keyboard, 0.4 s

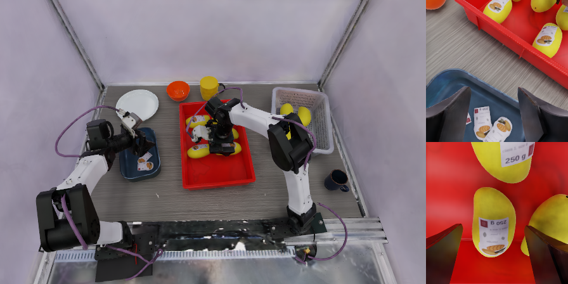R 48 862 513, -22 98 -1, -18 -3 98, 76. L -249 771 492, 65 37 66, 71 0 -70, 58. Camera 923, 0 85 52, 100 0 0

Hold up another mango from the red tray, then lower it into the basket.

R> a1 f1 s1
